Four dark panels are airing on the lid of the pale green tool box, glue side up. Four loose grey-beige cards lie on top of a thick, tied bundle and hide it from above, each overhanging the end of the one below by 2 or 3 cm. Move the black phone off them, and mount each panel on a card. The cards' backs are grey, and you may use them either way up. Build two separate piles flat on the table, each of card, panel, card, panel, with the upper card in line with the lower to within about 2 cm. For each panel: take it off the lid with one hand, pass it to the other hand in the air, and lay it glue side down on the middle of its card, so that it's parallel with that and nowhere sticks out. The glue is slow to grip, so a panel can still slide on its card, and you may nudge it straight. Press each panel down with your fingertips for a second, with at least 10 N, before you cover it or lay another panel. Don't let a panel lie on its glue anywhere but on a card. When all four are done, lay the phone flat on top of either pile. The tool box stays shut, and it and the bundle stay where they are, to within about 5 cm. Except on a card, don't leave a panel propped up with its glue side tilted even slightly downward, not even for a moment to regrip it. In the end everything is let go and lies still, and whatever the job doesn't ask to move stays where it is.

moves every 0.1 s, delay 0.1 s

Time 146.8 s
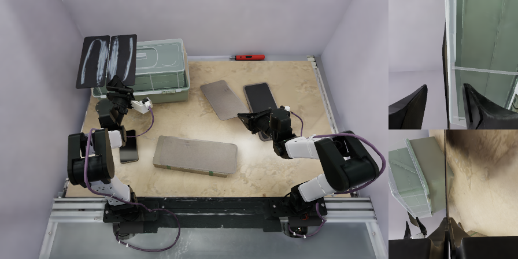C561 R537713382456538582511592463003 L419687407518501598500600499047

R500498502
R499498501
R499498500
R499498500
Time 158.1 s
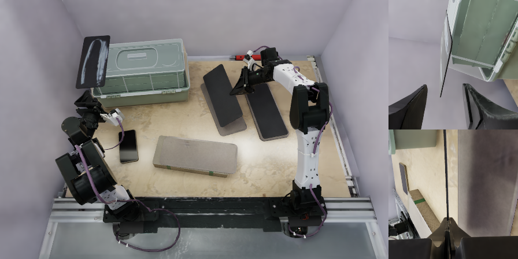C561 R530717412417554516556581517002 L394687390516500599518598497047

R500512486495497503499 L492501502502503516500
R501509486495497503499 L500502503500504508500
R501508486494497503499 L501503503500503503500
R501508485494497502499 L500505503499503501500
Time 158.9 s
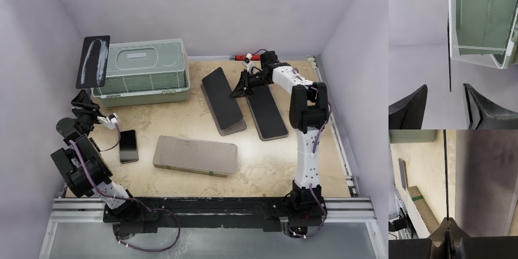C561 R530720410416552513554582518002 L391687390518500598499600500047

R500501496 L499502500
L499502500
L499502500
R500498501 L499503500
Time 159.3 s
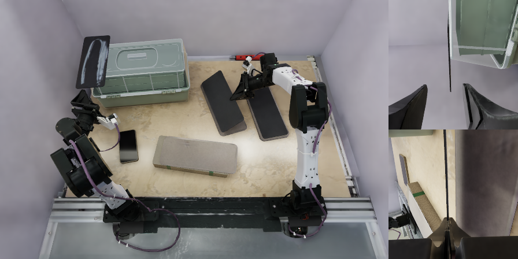C561 R530721408415552510553584515002 L391687390519500598499600500047

R500498502 L499502500
R500499502 L499502500
R500498502
R500499502
R500498502
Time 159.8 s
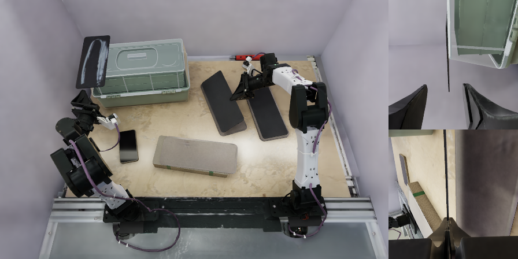C561 R530721408415552510553584515002 L391687390519500598500600500047

R500498502
R500499502
R500501503
R501504504
R501507504
R502508505
R501508505
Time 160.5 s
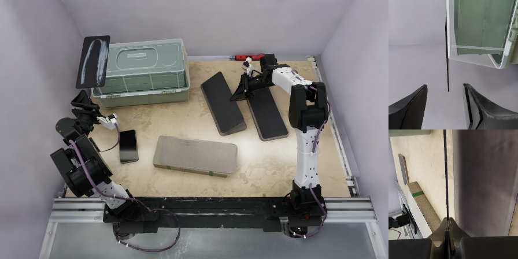C561 R530722408415552509553584513002 L391687390519500598500600499047

R501507505504500501499
R500504505504500501499
R500503504504500501499
R500503501
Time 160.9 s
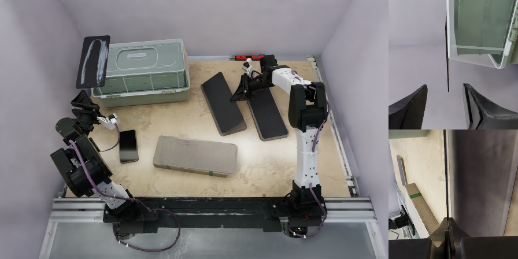C561 R530724409415552510553584514002 L391687390519500598500600499047

R500503500
R500504499
R500504498
R500503498
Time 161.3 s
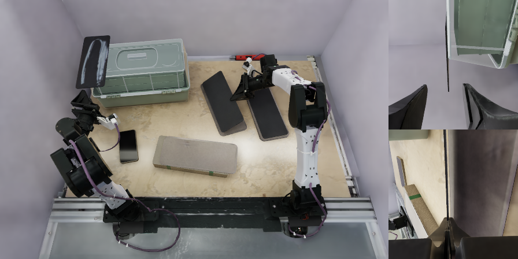C561 R530724410415552511553583515002 L391687390519500598500600499047

R499502499
hold
hold
hold
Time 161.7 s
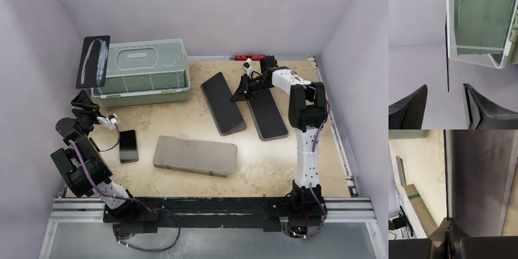C561 R530725409415551511553584516002 L391687390519500598500600499047

hold
hold
R504501500499500499540
R508502502499500499540
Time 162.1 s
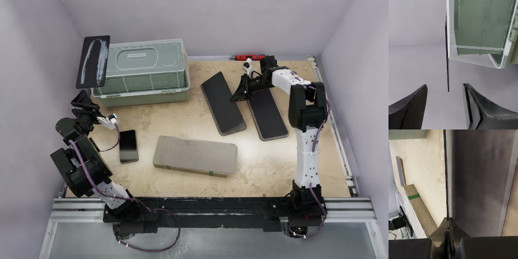C561 R530725409415551511552584516002 L391687390519500598500600499047

R514505504499500499540
R520507506500500499521
R524503508500499499518
R526497508500499500510
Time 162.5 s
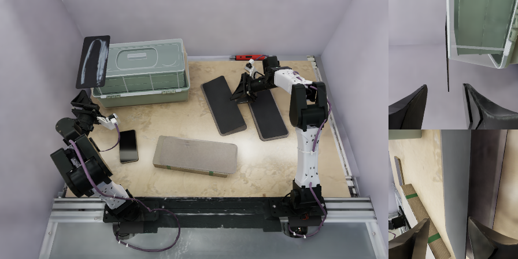C561 R534727410415552512553584515055 L391687390519500598500600499047

R523491505502497494500
R521490499504495488500
R512491490506491474500
R507495484508489462500
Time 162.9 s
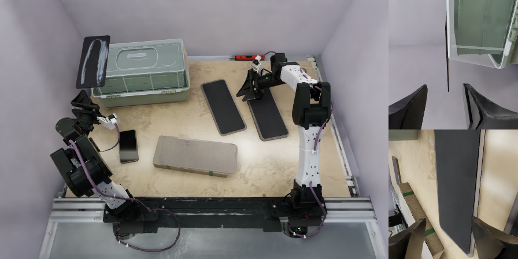C561 R541725413417554512555581518060 L391687390519500598500600499047

R494498472507487451500
R481494462507485445500
R475492461510486444500
R478493464513487445500
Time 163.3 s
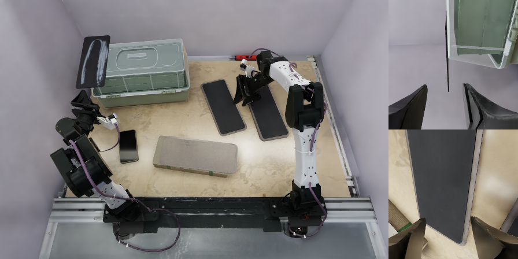C561 R536729404442581503578555529060 L391687390519500598500600499047

R488497475514490452500
R498503483514494459500
R508506492512497468500
R514508499511500475500
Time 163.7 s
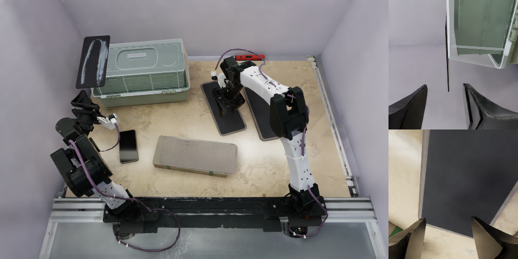C561 R524730395473596504585522548060 L391687390519500598500600500047

R516513503508502482500
R514516506507502487500
R510518507506502491500
R507521506505502493500
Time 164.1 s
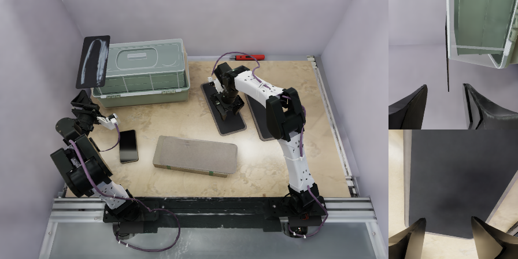C561 R527735393488599509586506550060 L391687390519500598500600500047

R507521502503501493500
R507521499501501492500
R504515500501501494500
R501513502502501495500
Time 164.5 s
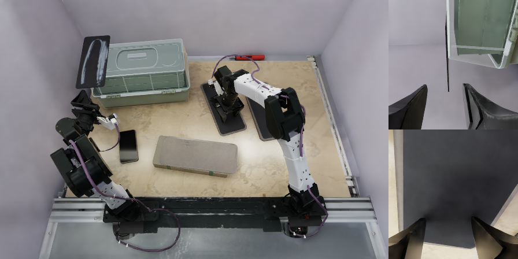C561 R527739394489599510586505550060 L391687390519500598500600500047

R501513502502501495500
R502513502502501495500
R503513501502501495500
R503513501501501495500
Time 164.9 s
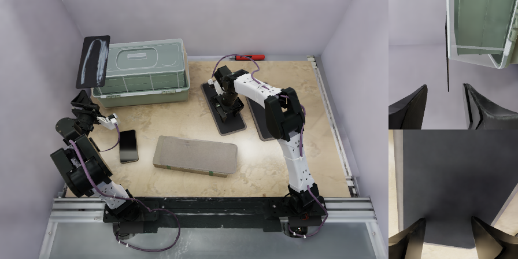C561 R527739394489599511587504550060 L391687390519500598500600500047

R503513501501501495500
R503513501501501495500
R503513501501501495500
R503513501501501495500
R502512500501500496500
R503511500500500497500
R503511500
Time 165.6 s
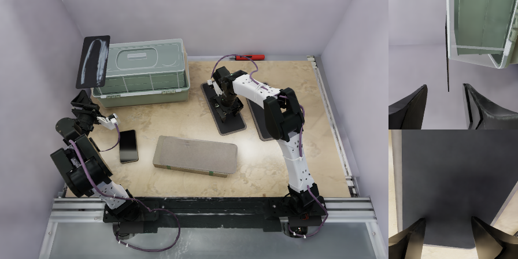C561 R527739394492599513587501550060 L391687390519500598500600500047

R503511500
R502511500
R503511500
R503511500
R503511500
R502511500
R503511500
R503511500
R509531488493500495500
R516551476487500491500
R516550476487500491500
R516549477487500492500
R515547478487500492500
R515546478488500492500
R515547478487500492500
R516546477487500492500
R515547478487500492500
R515546478488500492500
R515546477488500492500
R515546478488500492500
R515546478488500492500
R515547478487500492500
R509513488493500496500
R503479498498500499500
R500464498498502503500
R497449498498503507500
R494437498500507519500
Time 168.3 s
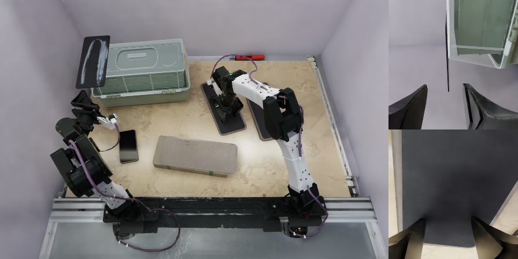C561 R527738394492599512587501550060 L391687390519500598500600500047

R491430498501511530500
R500428487499517539500
R506426481498522545500
R508432470495523547500
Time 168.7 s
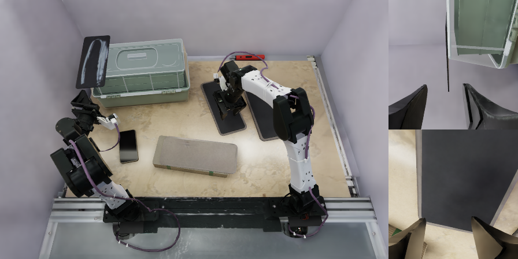C561 R527729390472596509589522539060 L391687390519500598500600500047

R506438464493522548500
R502446456490519548500
R502452451488516548500
R502458448489512547500
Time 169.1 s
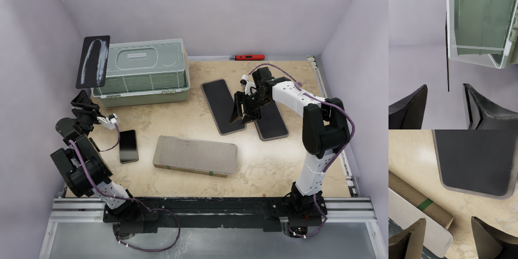C561 R533720376441580511581558511060 L391687390519500598500600500047

R502464446490509546500
R501473448493504540500
R500479451495501535500
R499483462499498529500
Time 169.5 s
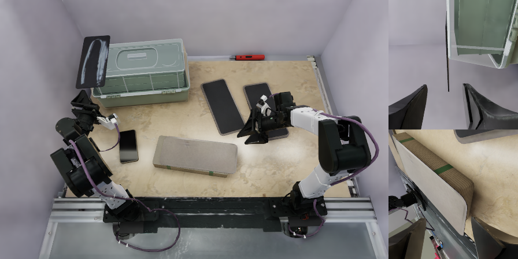C561 R537720357418556509555583489060 L391687390519500598500600500047

R498485469502496525500
R498481485505496518500
R497478496507497513500
R498478504506498509500
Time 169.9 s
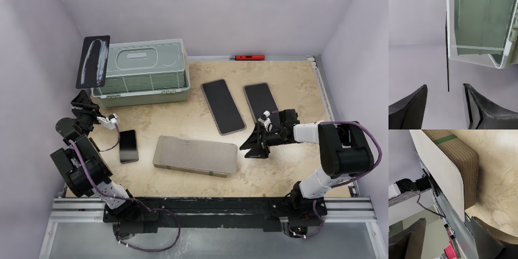C561 R537722346409541506540590484060 L391687390519500598500600500047

R499480504505499507500
R500482502504499506500
R500483502503499506500
R500484502503499505500
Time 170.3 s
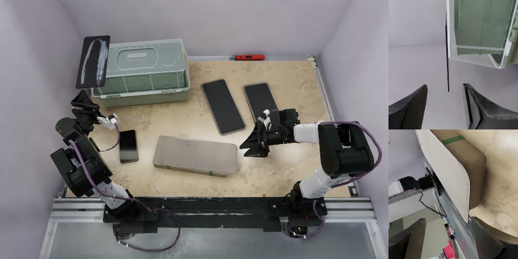C561 R536720347408538507537592487060 L391687390519500598500600500047

R500487501502499503500
R500491501
R500495502
R500499502
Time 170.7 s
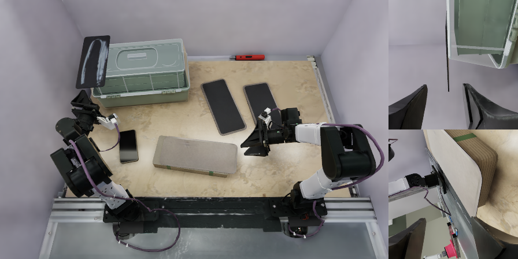C561 R536717347406534507533594489060 L391687390519500598500600500047

hold
hold
hold
hold
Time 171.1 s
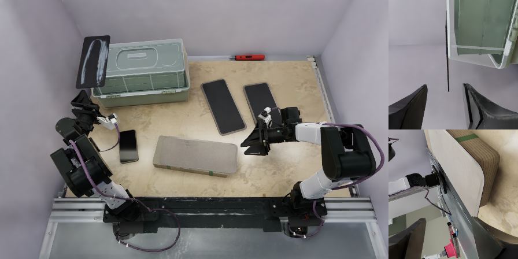C561 R536716347406534507533594489060 L391687390519500598500600500047

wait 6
R500509502 L500500508
R499516502501500500500 L499500516
R498524502 L498500525
R498528501 L498503530
R495527497500498500500 L500504531
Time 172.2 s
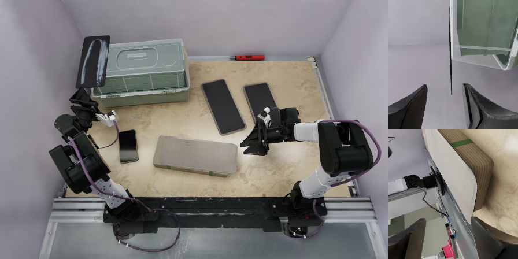C561 R536720348406534507533594490060 L389686394519500598499600501047

R492524495499497500500 L500505529
R486517494499493500500 L499506527
R480512492499490500500 L500507525
R477507492499489500500 L500509518497499499500
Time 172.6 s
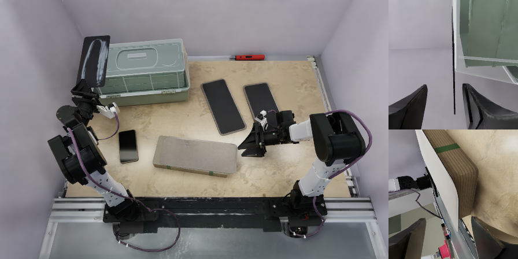C561 R534726348406534504533594491060 L389685403520498598499600502047

R477504496501488500500 L501509511497499499500
R484502497501492500500 L502509505497499499500
R491503497500495500500 L502509504
R497503494 L503509504
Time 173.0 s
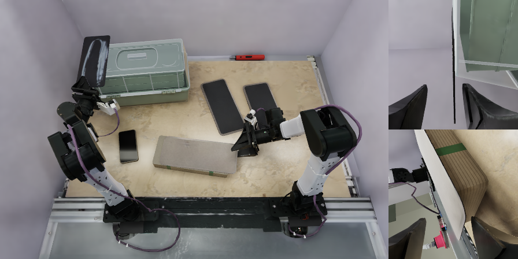C561 R528727348406534495534594496060 L388685405519498598499600502047

R499503494 L503509504
R498503494 L503508504
R498503494 L502505502
R498503495 L500502501
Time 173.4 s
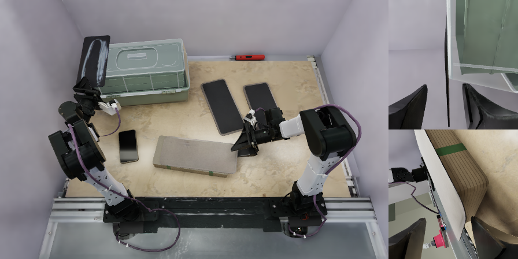C561 R528727348406534494534594496060 L389687406519500598501600499047

R499502496
R500501497
R500500498
hold
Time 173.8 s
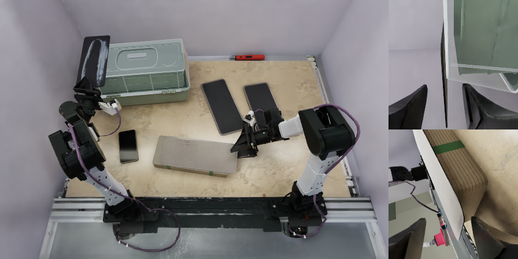C561 R528728347406534493534594495060 L389688406518501598500600499047

hold
R500500499500500500460
R500500499500500500460
R500500499500500500460
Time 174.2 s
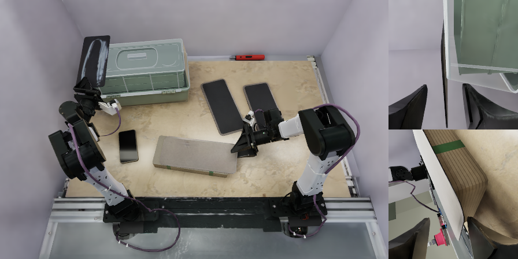C561 R528728347406534493534594495036 L389688406518501598500600499047

R500500499500500500478
R500500499500500500483
R500500500500500500493
R501501500500500499494
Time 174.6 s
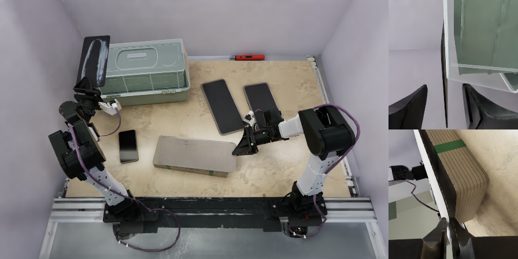C561 R527728347406533492534594495007 L389688406518501598500600499047

R501501500500501499494
hold
hold
hold
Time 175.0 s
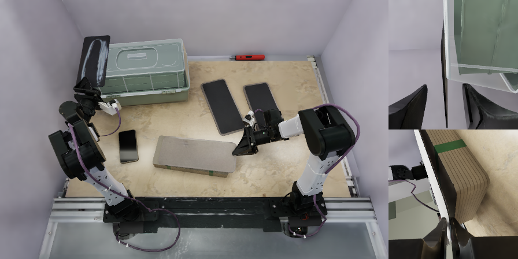C561 R528728347406533492533594495007 L389688406518501598500600499047

hold
R498487500499501502494
R496473501499501504494
R494457501498501506494
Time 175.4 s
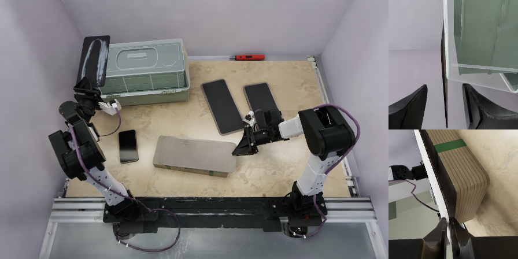C561 R527727347406533493533594495007 L389688406518501598500600499047

R493447500497500508494
R496443500497501505495
R499443502498502503500
R509443510504509499500
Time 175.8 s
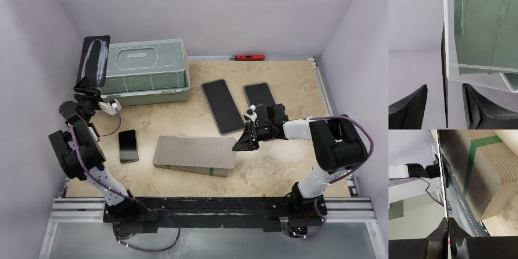C561 R526714347404529495529596496003 L389688406518501598500600499047

R519444516509516496500
R533453521512527492500
R544459527514536490498
R547472530509544491498
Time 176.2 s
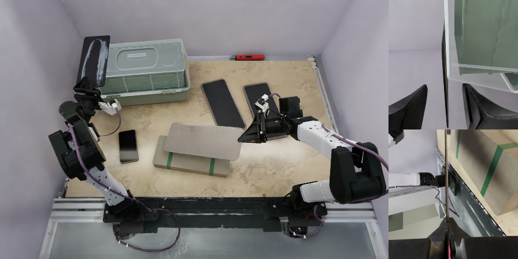C561 R532698350406532513533594502003 L389688406518501598500600499047

R546486530502549493498
R538496542495552500498
R532497556493554506498
R517497570493550512498
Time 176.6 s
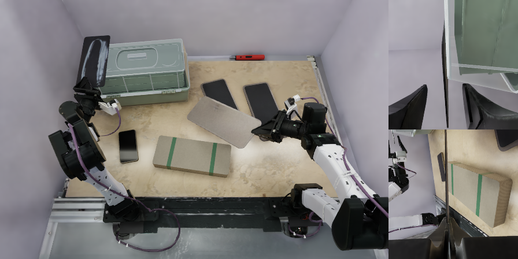C561 R544694355424538553538592488003 L389688406518501598500600499047

R506495578495547515498
R488495573498535514498
R480498567500528512498
R480495556504521509498
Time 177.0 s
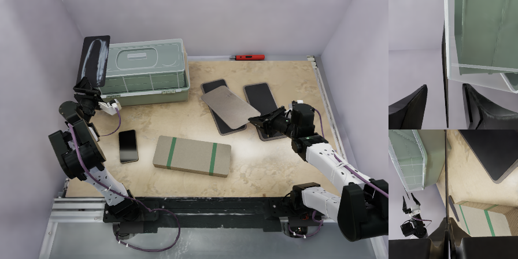C561 R543702371445544571524589462003 L389688406518501598500600499047

R480484549509516508498
R489477539510513506498
R497476531509510504498
R502475523509508503498
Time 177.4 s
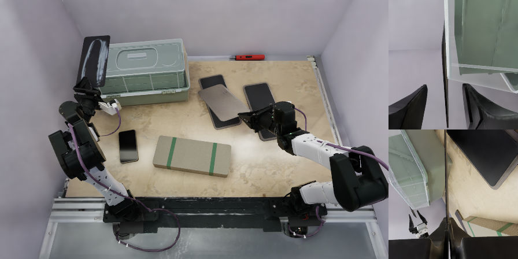C561 R536707379450545574516589457003 L389688406518501598500600499047

R502476519509506503498
R500476517509504503498
R499476516509503503498
R498477515509502502498
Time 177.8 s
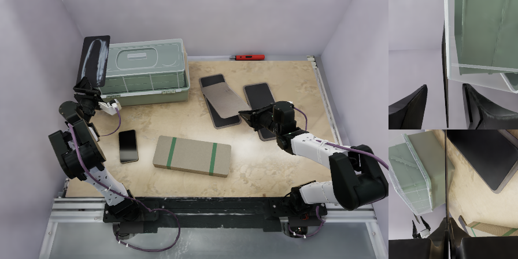C561 R537706381454544577514589457003 L389688406518501598500600499047

R498481511507501502498
R499489506504500501498
R499497501
hold
